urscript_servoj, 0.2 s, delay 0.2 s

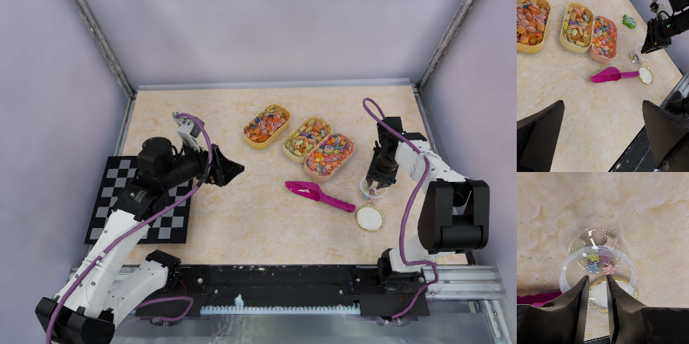R joints 0 88 58 -47 7 23, 283 -307 68, 23 -11 -97, -39 -92 1, 19. L joints -21 48 47 -18 27 -20, 240 125 273, 63 -72 -29, -57 -68 47, 86. Camera -171 20 953, 49 3 -87, 1 -100 -4
servoj([0.0029, 1.5387, 1.0206, -0.8144, 0.1201, 0.3979]) # right
rq_move(198) # right
servoj([-0.3609, 0.8397, 0.8257, -0.3135, 0.4696, -0.3515]) # left
rq_move(0) # left

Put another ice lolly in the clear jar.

servoj([0.1779, 1.6717, 1.4165, -1.0522, 0.0073, 0.1477]) # right
rq_move(201) # right
